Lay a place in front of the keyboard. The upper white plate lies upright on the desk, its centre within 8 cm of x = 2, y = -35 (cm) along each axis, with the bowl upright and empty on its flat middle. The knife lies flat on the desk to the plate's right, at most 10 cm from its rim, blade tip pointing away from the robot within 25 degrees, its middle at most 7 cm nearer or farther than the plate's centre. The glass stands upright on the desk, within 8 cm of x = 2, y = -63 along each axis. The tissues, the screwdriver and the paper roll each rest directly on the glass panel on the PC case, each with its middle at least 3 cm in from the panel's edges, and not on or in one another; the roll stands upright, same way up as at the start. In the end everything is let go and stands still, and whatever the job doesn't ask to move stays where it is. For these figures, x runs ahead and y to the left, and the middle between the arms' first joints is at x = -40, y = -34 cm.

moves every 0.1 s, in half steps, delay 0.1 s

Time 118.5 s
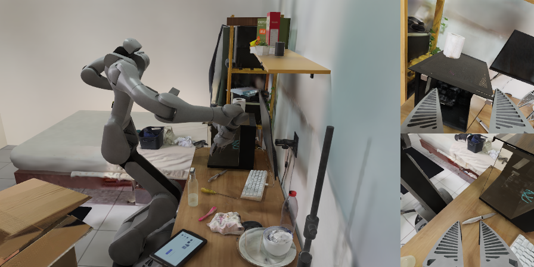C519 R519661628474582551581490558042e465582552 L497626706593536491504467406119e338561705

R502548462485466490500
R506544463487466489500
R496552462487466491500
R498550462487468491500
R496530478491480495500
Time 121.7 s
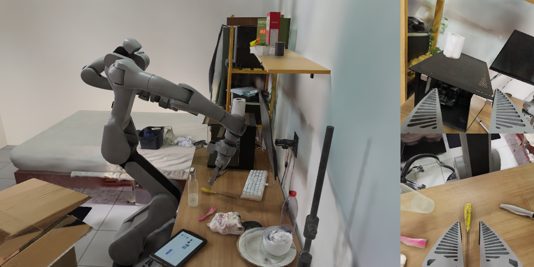C519 R515692609469594513536499593042e477577570 L497626706593536491504467406119e338561705

R480542504498496502500
R484528504
R488524503
R490524499
R490522501e497512508
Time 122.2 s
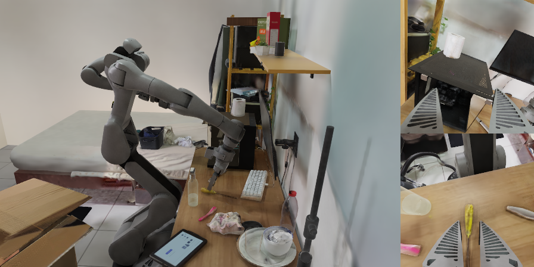C519 R513699609468594511534500594042e476583575 L497626706593536491504467406119e338561705

R490518501
R495514507
R494516503
R490518503
R490516503
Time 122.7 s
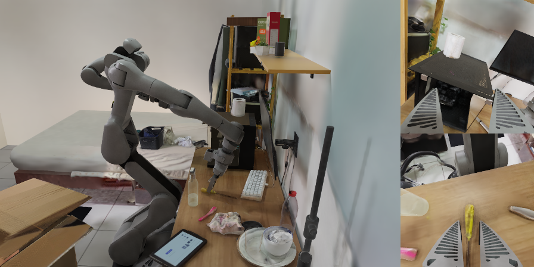C519 R512702610468594511534500594042e475585577 L497626706593536491504467406119e338561705

R494510503500500500494
R494506501502500500494
R500504496500500500488
R503502494498502500488e498506504
R496504500500500500488
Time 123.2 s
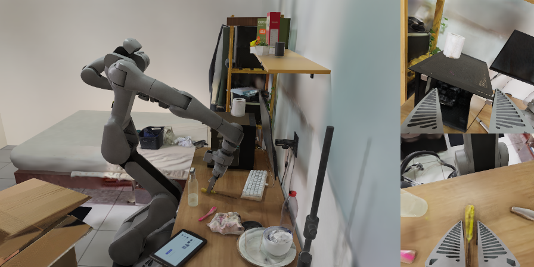C519 R512703610468594512534500594025e475586578 L497626706593536491504467406119e338561705

R496504498500500500488
R506500495498502498489e498504502
R506500497500500500490
R492506499500502502494e499506506
R493502507500498502494e504494496
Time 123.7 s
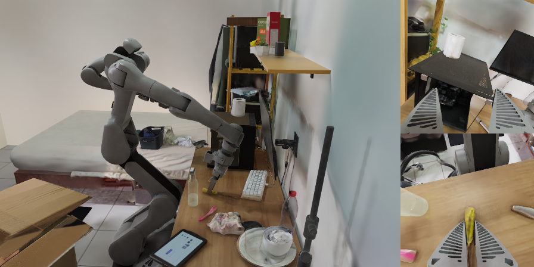C519 R510704610467594512535500594020e474587578 L497626706593536491504467406119e338561705

R500500500500500500494
R500500500500500500504
R506498495
R504498498
R498498504
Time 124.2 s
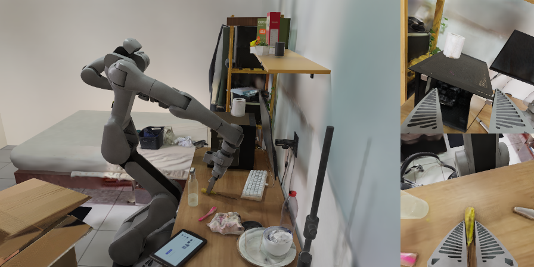C519 R511703608467594512535500594020e475586578 L497626706593536491504467406119e338561705

R498498504
hold
hold
R504498502
hold
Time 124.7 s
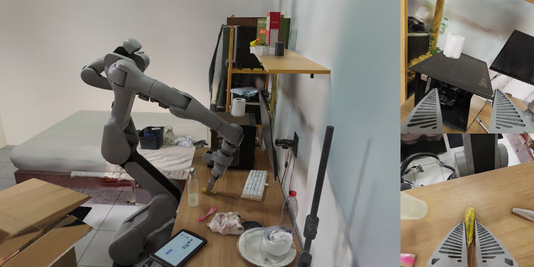C519 R511703609467594512535500594020e475587578 L497626706593536491504467406119e338561705

hold
hold
hold
R500472500
R500444502
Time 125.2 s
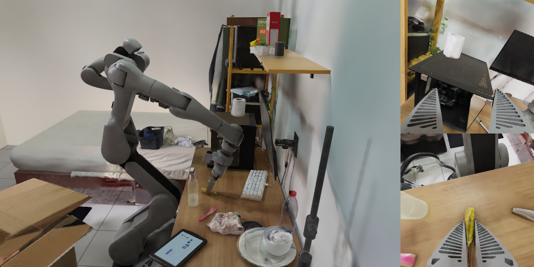C519 R509701610466593512534500594020e475581573 L497626706593536491504467406119e338561705

R513408511500512498500
R514390523500520498500
R516388535500530498500
R515394547500536498500
R513398551500538498500
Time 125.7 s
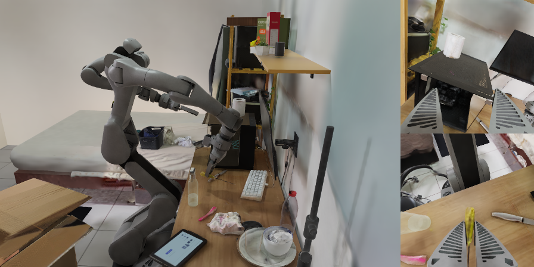C519 R509678619469593520552500585020e477563559 L497626706593536491504467406119e338561705

R511398551500538498500
R511400551500538500500
R514398555500540498500
R514398559500538498500
R514398557500538498500
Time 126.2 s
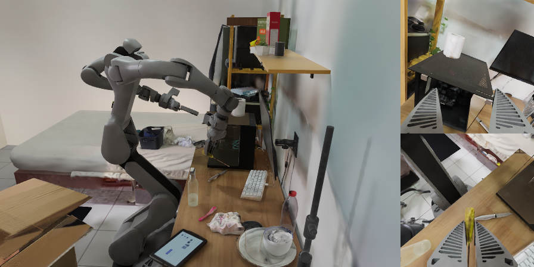C519 R510654634476593529579501562019e475546552 L497626706593536491504467406119e338561705

R514400557500538498500
R512400555500538498500
R510402559500538498500e501462506
R510406561500536498500e506470515
R504432558498530500500
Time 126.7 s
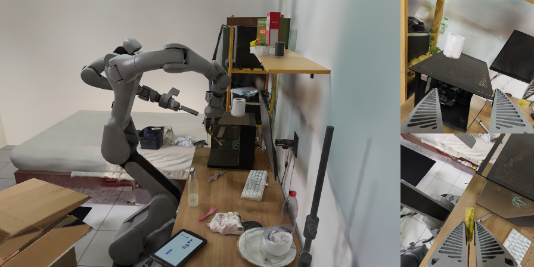C519 R512629651488592537595500531019e476534554 L497626706593536491504467406119e338561705

R504448558498522500500
R504462560498514498500
R506470560500512498500
R505478564500508500500
R505486566498506500500e526510560
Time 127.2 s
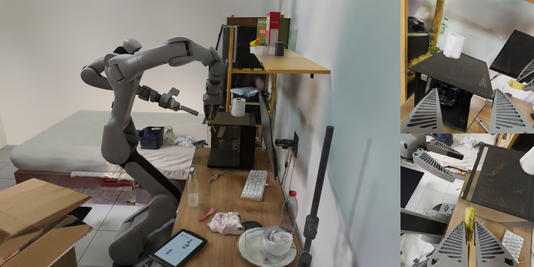C519 R513619666493592539598500517019e480530564 L497626706593536491504467406119e338561705

R501496570e527520564
R497508569
R497508571
R498504573
R498504575
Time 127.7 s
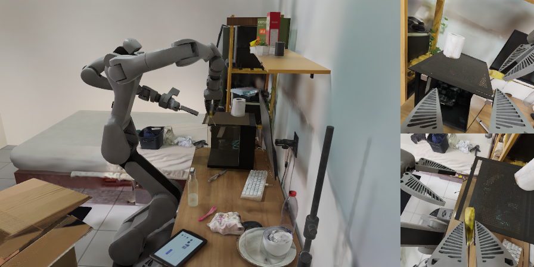C519 R515618684494592538599500516019e486533580 L497626706593536491504467406119e338561705

R500506574
R498506573e507524570
R496504573e503526572
R495510571
R498508573
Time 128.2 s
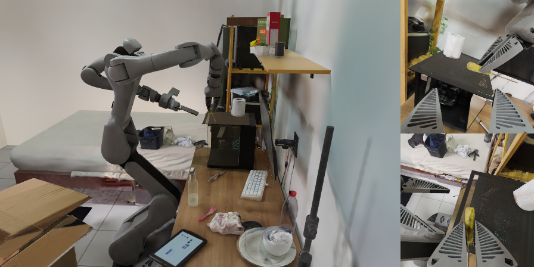C519 R516619702494592538599500515019e487536598 L497626706593536491504467406119e338561705

R498504575
R498504575
R497504547
R496514537
R502520536
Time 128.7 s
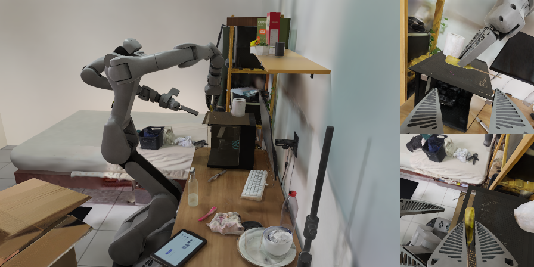C519 R517620716494592538599500515019e484539613 L497626706593536491504467406119e338561705

R496520539
R497514526
R495518513e495524513
R499522506e498526504
R490524505
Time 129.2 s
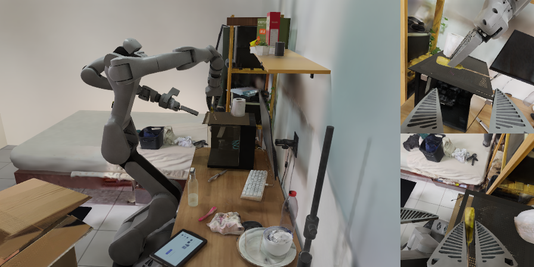C519 R517624721494592538599500516019e482543620 L497626706593536491504467406119e338561705

R496518502
R500514502
R500514502
R500516504
R500516504
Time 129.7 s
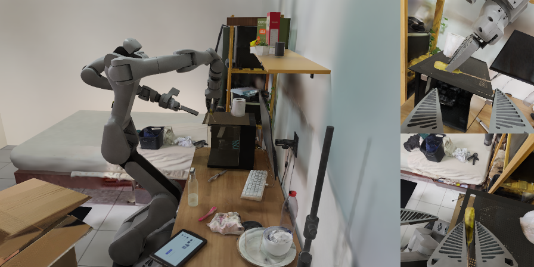C519 R516627722493592538599501516019e482546620 L497626706593536491504467406119e338561705

R500510502
R500506502500500498523
R500506502500500498523
R500504500500500500515
hold
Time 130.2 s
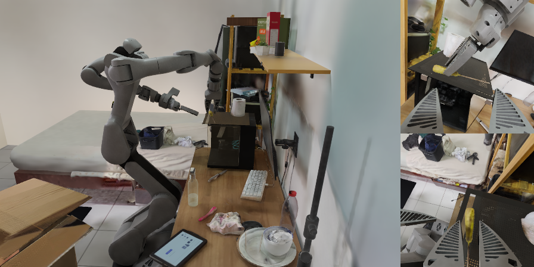C519 R517628722494592538599500516040e482546620 L497626706593536491504467406119e338561705

hold
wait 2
R501476486
R501452474
R505442455504506500500
R506450443504508498500
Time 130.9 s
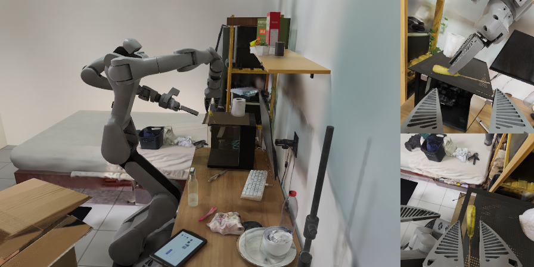C519 R516622718493592539599501515041e484544613 L497626706593536491504467406119e338561705

R509470429504512498500
R505482429506514497500
R500494424506514499500
R496500424506514501500
R496500426506514501500
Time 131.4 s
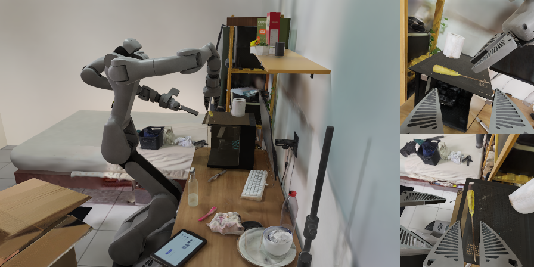C519 R516618700499590544600499504041e487544592 L497626706593536491504467406119e338561705

R496500426506514501500
R498500426506514499500
R498502426506514499500
R496502426506514501500e474502408
R496500426506514501500e468492407
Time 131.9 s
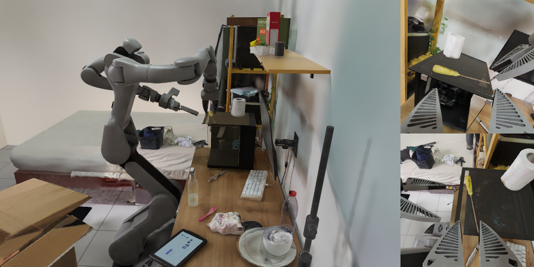C519 R513619682503587549600501492041e484550570 L497626706593536491504467406119e338561705

R507490429508514495500
R505494429508514495500
R501506432508516499500
R501514434508518499500
R502524438508518499500e440518426
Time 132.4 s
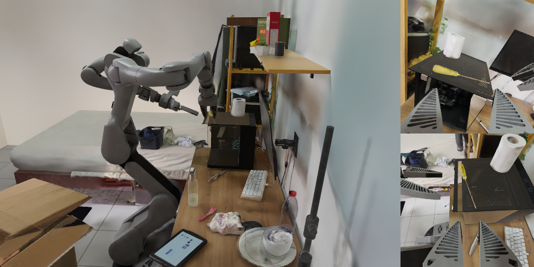C519 R514620665512584553598499479041e474553550 L497626706593536491504467406119e338561705

R502534443508518499500e437522432
R505544453508518497500
R504556461506518499500
R503566474506516499500
R506568483504516500500
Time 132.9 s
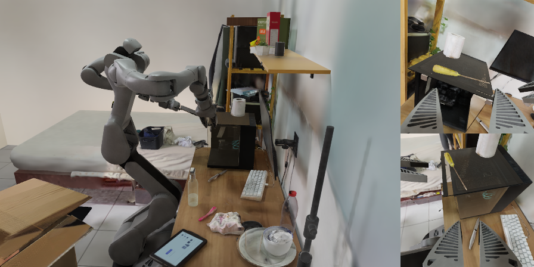C519 R515632654522581555593499464041e461561538 L497626706593536491504467406119e338561705

R503570492504514500500
R504568498504512500500
R504570500504512500500
R506570499502514500500e476554504
R506570497502514500500e475556507
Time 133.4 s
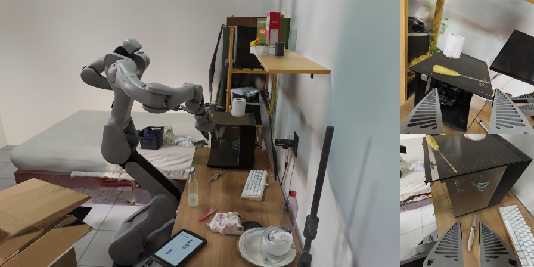C519 R517649652529579554588499453041e454572536 L497626706593536491504467406119e338561705

R502572500504512500500
R504570502504512500500
R504572502504512500500
R504570504504512500500
R504570502502512500500
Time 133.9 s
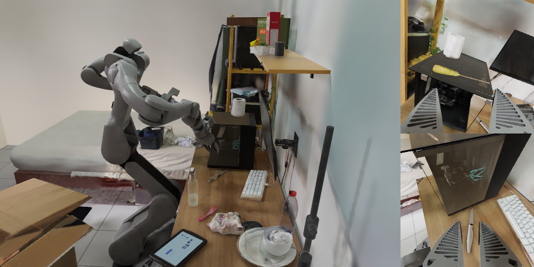C519 R519668651536578552582500443041e448583538 L497626706593536491504467406119e338561705

R504570502502512500500
R502568504504510500500e476548517
R500542504e481534512
R494538505
R505536506502502498500
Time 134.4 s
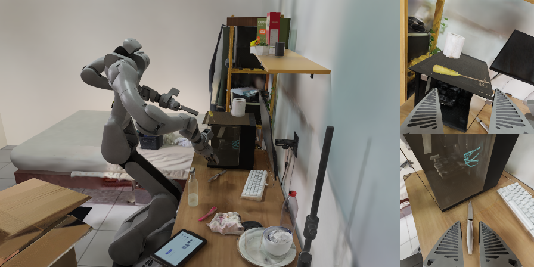C519 R520682651540577550578500438041e444591541 L497626706593536491504467406119e338561705

R502538504
R498524504500502500500
R500518504
R500520504
R500518504
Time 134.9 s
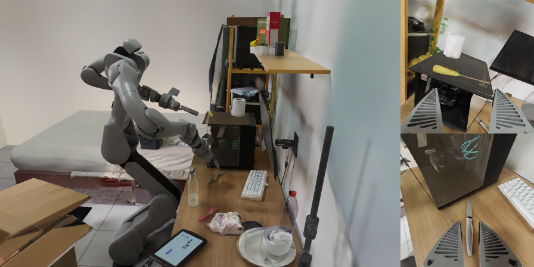C519 R520689651541577550577500437041e443594542 L497626706593536491504467406119e338561705

R500514504
R500512504
R500510504
R500510504
R500510504
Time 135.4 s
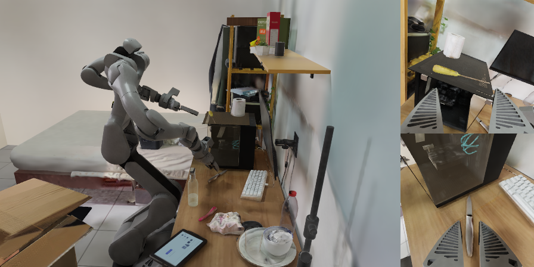C519 R520692651541577550577500437041e442596543 L497626706593536491504467406119e338561705

R500508504
R500502504
R500500504
R500498504
R500498504
R500498504
R500498504
hold
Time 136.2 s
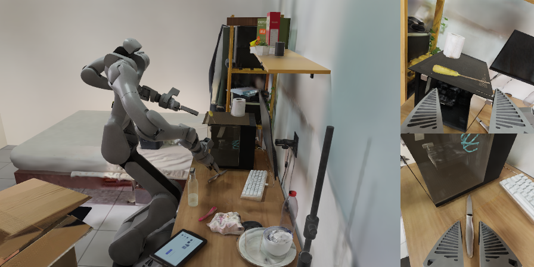C519 R520693651541577550577500437041e442596544 L497626706593536491504467406119e338561705

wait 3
R502504502
R504508504
R502512504
R502508502
R502508502
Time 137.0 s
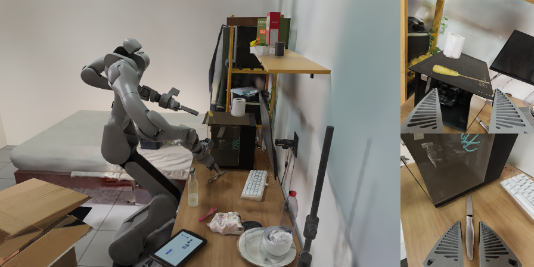C519 R521695652541576550577500437041e443597545 L497626706593536491504467406119e338561705

R504510502
R502512504
R502508502
R502508502
R502510502
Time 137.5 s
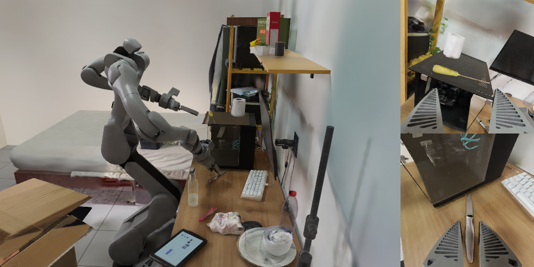C519 R522697653541576550577500437041e443598546 L497626706593536491504467406119e338561705

R502512504
R502510504
R502508504
R502510502
R502512502
